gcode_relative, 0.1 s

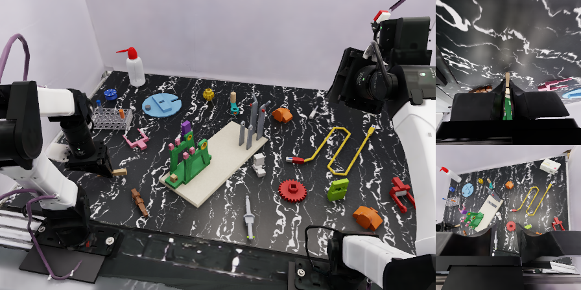R 242 -249 324, 84 19 -50, 8 -97 -24, 48. L 189 315 34, 0 -1 -100, 95 32 0, 8. Camera -351 -97 716, 71 13 -69, 18 -98 0

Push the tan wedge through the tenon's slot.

T1 G91 G1 X1.8 Y8.5 Z-0.9 A-2.2 B-1.9 C1.2 S42.2
T2 G91 G1 X10.3 Y-1.5 Z7.5 A0.4 B-2.0 C-1.4 S0.0
